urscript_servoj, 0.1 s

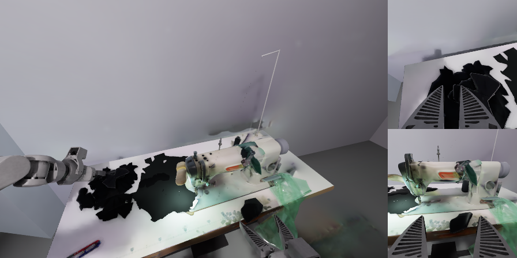R joints -119 -50 -7 -134 22 15 -29, 328 -200 105, 92 17 -34, 19 -98 0, 118. L joints 59 65 -6 -99 -76 50 15, 567 488 69, 63 3 -78, 6 -100 0, 35. Base. Camera 48 23 667, 84 1 -54, 1 -100 0
servoj([-2.0788, -0.8802, -0.1261, -2.3367, 0.3803, 0.2621, -0.5103]) # right
rq_move(4) # right
servoj([1.0318, 1.1300, -0.1053, -1.7358, -1.3305, 0.8776, 0.2553]) # left
rq_move(181) # left
set_base([0.000, 0.000, 0.0000])

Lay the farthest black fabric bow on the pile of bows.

rq_move(0) # right
rq_move(179) # left
